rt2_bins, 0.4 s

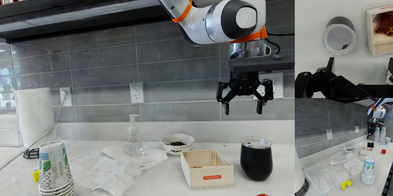R 590 -315 205, 14 4 -99, -25 97 0, 84. Camera -24 -301 334, 89 45 -10, 44 -89 -7

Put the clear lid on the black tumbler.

0 128 128 128 128 128 128 1
